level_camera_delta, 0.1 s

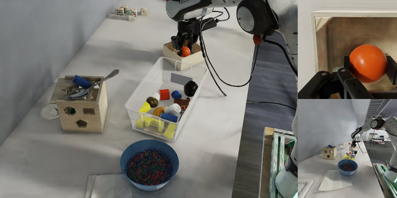R 158 858 1266, 0 100 0, -83 0 -56, 50. Camera 893, 0 67 74, 100 0 0

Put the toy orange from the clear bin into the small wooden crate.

R501504497500502500512
